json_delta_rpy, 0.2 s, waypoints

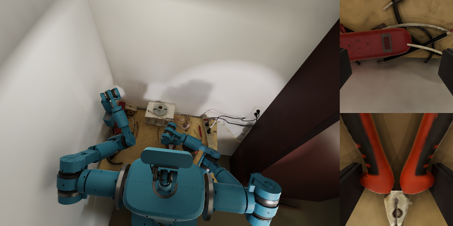R 404 5 21, 0 0 -100, -6 100 0, 54. L 474 414 161, 5 1 -100, -100 4 -5, 72. Camera -153 -16 1260, 57 4 -82, 10 -99 3

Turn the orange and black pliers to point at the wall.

{"right": {"position": {"x": -1.3, "y": -0.3, "z": -2.0}, "rotation": {"roll": -0.2, "pitch": 0.1, "yaw": 0.6}, "grip": 0.91}, "left": {"position": {"x": -0.2, "y": -0.1, "z": 0.0}, "rotation": {"roll": 0.1, "pitch": -0.1, "yaw": 0.1}}}
